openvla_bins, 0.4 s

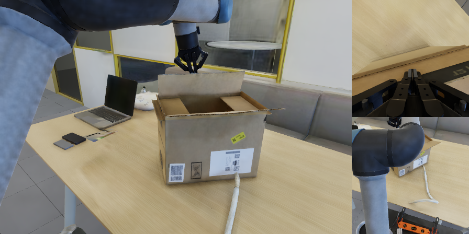R 68 -155 871, 22 85 48, 97 -15 -18, 1. Camera 538, 0 -92 -39

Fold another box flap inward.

132 165 125 118 120 146 0
